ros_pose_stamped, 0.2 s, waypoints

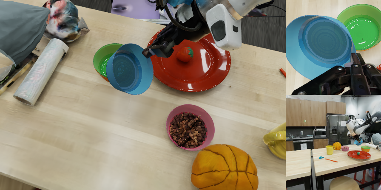R 459 -155 138, -1 -67 -75, -91 31 -26, 2. Camera 779 -169 540, -45 0 -89, 0 100 0
pose: {position: {x: 0.4589, y: -0.1553, z: 0.1379}, orientation: {x: 0.508, y: -0.784, z: 0.295, w: 0.199}}
gripper: {position: 0.0017}

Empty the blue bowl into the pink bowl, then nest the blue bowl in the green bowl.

pose: {position: {x: 0.4252, y: -0.1706, z: 0.1359}, orientation: {x: 0.464, y: -0.844, z: 0.246, w: 0.106}}
gripper: {position: 0.0004}
